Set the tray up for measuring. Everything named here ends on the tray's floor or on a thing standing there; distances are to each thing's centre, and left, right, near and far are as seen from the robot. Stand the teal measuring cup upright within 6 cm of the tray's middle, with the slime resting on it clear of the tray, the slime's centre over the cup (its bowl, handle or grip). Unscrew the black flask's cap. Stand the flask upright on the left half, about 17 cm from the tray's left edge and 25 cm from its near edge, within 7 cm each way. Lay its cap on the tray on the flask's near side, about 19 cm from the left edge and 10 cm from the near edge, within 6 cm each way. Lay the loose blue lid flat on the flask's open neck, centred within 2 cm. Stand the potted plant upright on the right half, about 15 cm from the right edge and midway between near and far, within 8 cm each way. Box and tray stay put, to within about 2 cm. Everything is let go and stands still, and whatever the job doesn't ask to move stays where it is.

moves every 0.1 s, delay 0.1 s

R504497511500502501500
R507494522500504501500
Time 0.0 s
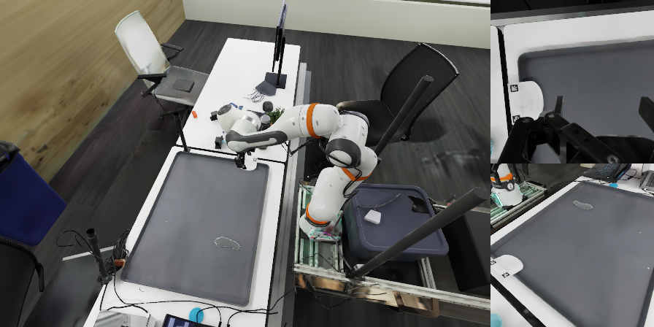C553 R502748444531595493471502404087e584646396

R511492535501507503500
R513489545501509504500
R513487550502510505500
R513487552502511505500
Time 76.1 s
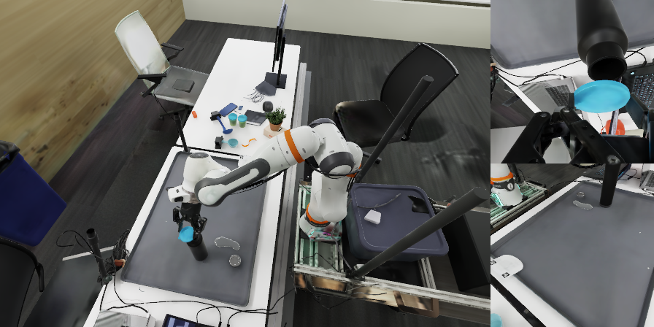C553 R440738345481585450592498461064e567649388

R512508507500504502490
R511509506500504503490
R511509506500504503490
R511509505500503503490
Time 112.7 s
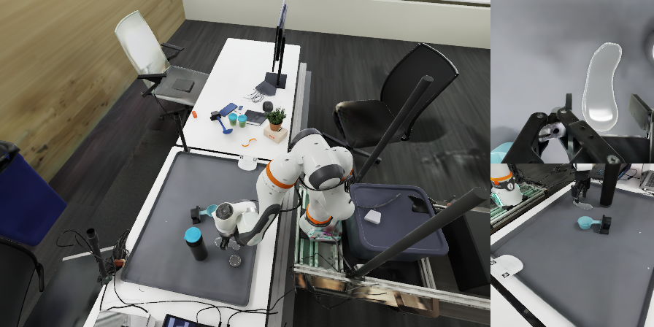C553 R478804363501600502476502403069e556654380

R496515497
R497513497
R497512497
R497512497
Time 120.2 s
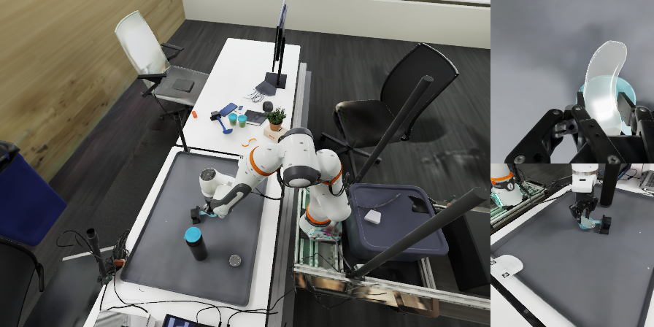C553 R458803404501600500448500415044e544660386

hold
hold
hold
hold
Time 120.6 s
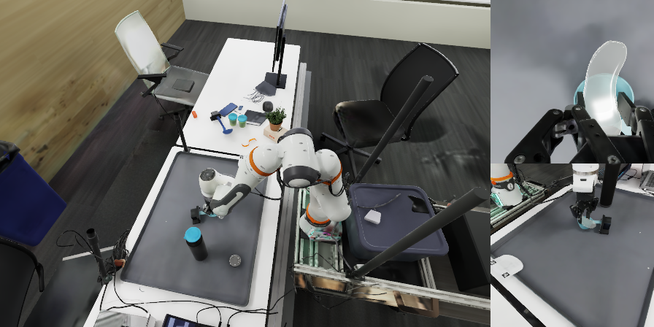C553 R457803404500600500448500415044e544660386

hold
R501499500500500500522
R501499500500500500522
R501499500500500500522
R501499500500500500515
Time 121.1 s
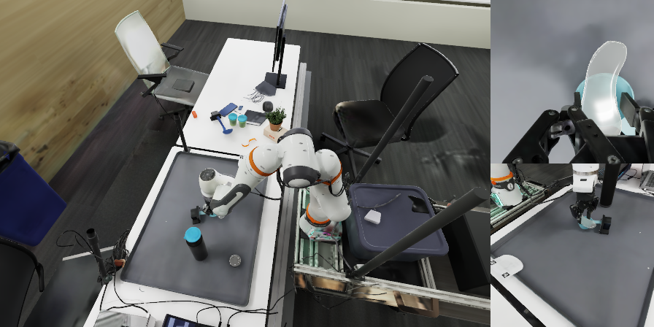C553 R457803404500600500448500415055e544660386

R501499500500500500506
R501499500
R501499500
R501499500
R501500500
R501500500
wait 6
R501487500
R500474500
R507457510499497497500
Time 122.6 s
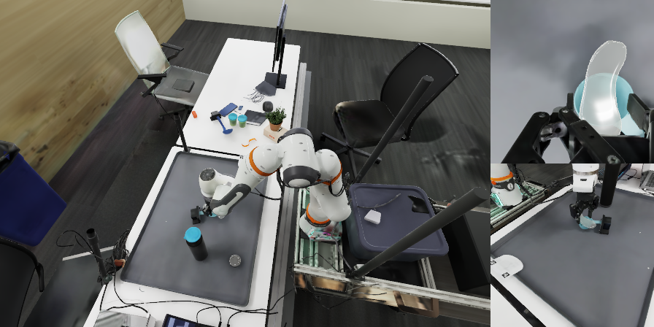C553 R457802404500600500448500415066e545659386

R515444520498493494500
R523447531497491492500
R527456537496490491500
R529468541497490491500
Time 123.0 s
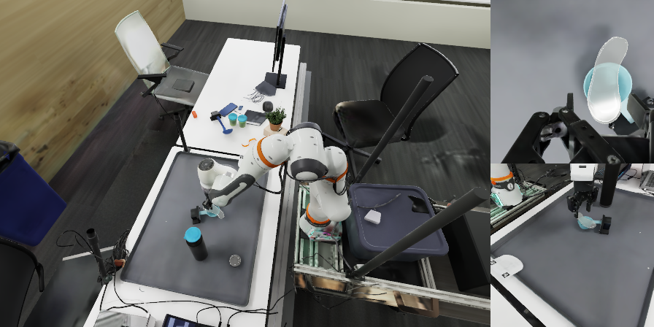C553 R459790409503600497453499412066e551655389

R524480532498492492500
R523486532498491492522
R524489533498489490522
R526489539498488489520
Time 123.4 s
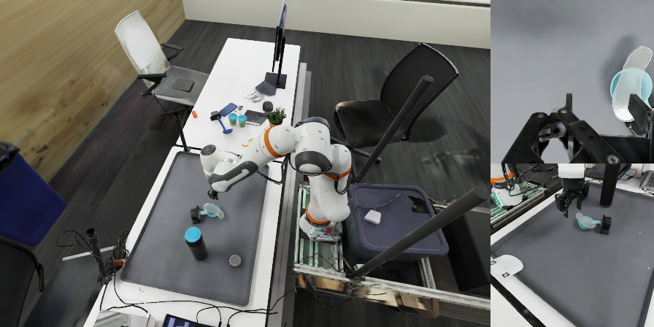C553 R466784419509599494460498408073e556653394

R521490535499490491510
R521491537499489490500
R522492539499488489500
R525493543499487487500
